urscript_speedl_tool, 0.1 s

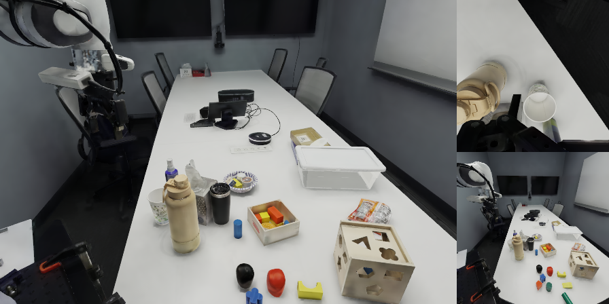R -332 269 632, -7 100 -6, -88 -4 47, 88. Camera 664, -1 46 89, 100 3 0

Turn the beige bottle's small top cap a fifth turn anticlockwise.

speedl(in_tool([-0.252, -0.230, 0.100, 0.00, -0.15, 0.00]), a=5)
rq_move(0)
